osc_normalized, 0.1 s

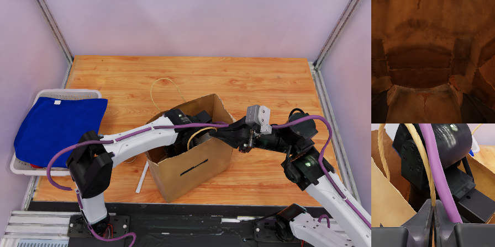R 177 -54 347, 17 98 4, 97 -18 18, 3. L 181 49 100, -1 -8 -100, -85 -52 5, 62. Camera -162 11 959, 51 2 -86, 2 -100 0

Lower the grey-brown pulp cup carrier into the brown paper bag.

[0.000, 0.000, 0.000, 0.000, 0.000, 0.000, 1.00, 0.001, 0.000, -0.040, -0.001, -0.001, -0.006, -0.60]
